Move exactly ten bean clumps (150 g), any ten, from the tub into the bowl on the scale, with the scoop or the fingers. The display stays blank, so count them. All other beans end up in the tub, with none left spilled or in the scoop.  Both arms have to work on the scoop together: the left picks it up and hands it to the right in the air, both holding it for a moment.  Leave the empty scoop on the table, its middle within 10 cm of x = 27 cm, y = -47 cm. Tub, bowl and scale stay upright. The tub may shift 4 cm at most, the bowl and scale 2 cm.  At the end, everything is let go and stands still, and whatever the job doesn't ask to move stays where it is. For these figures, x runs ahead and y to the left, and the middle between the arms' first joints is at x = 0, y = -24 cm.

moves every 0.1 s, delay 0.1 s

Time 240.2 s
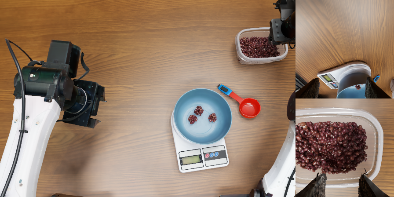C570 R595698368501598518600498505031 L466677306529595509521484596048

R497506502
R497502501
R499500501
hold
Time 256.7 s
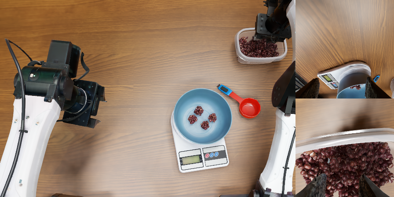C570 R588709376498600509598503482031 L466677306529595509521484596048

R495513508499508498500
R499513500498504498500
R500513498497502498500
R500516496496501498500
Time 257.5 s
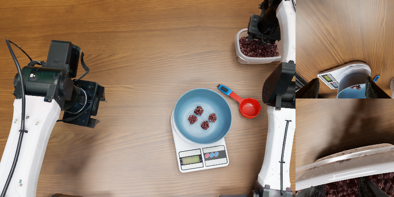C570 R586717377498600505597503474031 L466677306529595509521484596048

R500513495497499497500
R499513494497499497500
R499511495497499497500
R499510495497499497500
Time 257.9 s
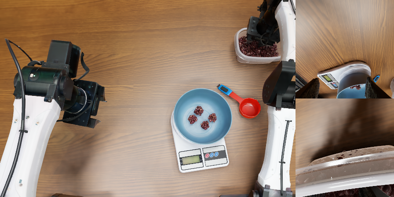C570 R586718377498600504597503474032 L466677306529595509521484596048

R499510495497499497500
R499510495497499497500
R499510495497499497500
R500510495497499497500
R500509495497500498500
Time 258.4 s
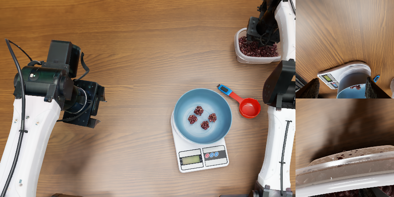C570 R586719377498600504597503474032 L466677306529595509521484596048

R500509496497500498500
R499509496497500498500
R500509496497500498500
R500509496497500499500
R499508496
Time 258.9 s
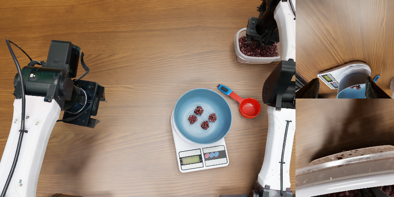C570 R586719377500600504597501474032 L466677306529595509521484596048

R499508496
R500508496
R500508496
R499508497
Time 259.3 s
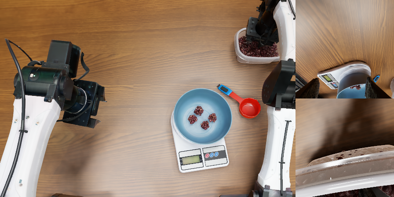C570 R586719377500600504597501475032 L466677306529595509521484596048

R499507497
R500507497
R500507497
R500507497
R500507497
R500507497
R500507497
R500507497
R500507497
R500507497498500500495
R500507497498500500495
R500507497498500500491
R500506498499500501493
R500505498499500501486
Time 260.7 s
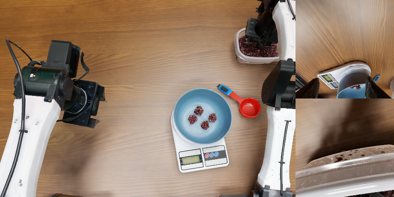C570 R586720377501600503597500475021 L466677306529595509521484596048

R500504498499500501490
R500503498499500500493
R500503498499500500493
R502490502502500500494
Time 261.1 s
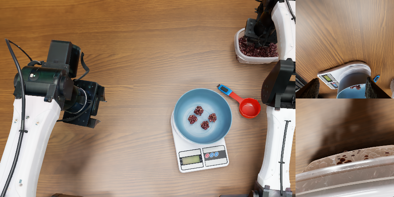C570 R586720377500600503597500475017 L466677306529595509521484596048

R503476506505500500504
R502464506508499499500
R500452507511498499490
R498445496512491499490
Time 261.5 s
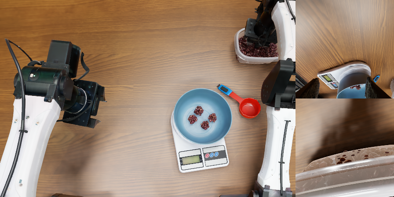C570 R586720376500600503597500475017 L466677306529595509521484596048

R497438488513484498504
R495432480513478498500
R494430481515475498500
R496439489514480499500
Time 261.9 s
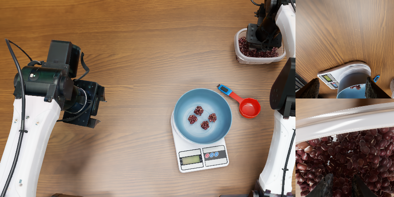C570 R584713367501600505599500489017 L466677306529595509521484596048

R497450501513487499500
R498458509511492500500
R499461510511494500500
R499461511511496500500
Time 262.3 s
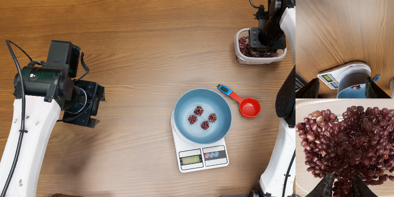C570 R584710365501600507600499497017 L466677306529595509521484596048

R499461510511496500500
R499462510511497500500
R499466510510498500500
R499477508507499501500
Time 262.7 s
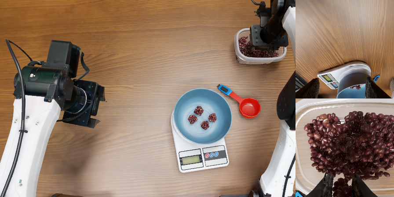C570 R584703366501599513600499500017 L466677306529595509521484596048

R499489506504500501500
R500497503
R501499502
hold
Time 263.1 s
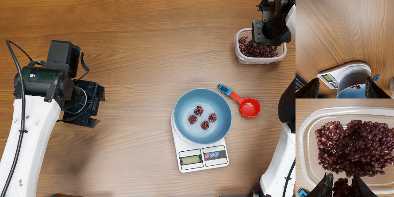C570 R583701367500599516600500501017 L466677306529595509521484596048

hold
hold
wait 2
R493498489499497499500
R484495478498494499500
